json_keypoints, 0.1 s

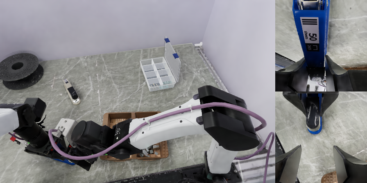R 135 131 84, 33 69 -64, 90 -43 1, 58. L 164 212 37, -8 -16 -98, 90 -43 -1, 27. Camera -137 -12 711, 62 -11 -77, -18 -98 0
{"right": {"points": [94.9, 47.9, 161.1, 99.9, 147.8, 84.2, 170.2, 114.1, 84.6]}, "left": {"points": [173.9, 230.8, 155.5, 185.2, 202.0, 37.2, 142.6, 222.3, 37.5]}}

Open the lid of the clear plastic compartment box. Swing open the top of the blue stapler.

{"right": {"points": [94.4, 62.9, 166.4, 101.9, 167.3, 95.7, 172.1, 133.2, 95.9]}, "left": {"points": [173.8, 230.8, 155.3, 182.3, 203.3, 37.0, 145.2, 220.9, 37.4]}}
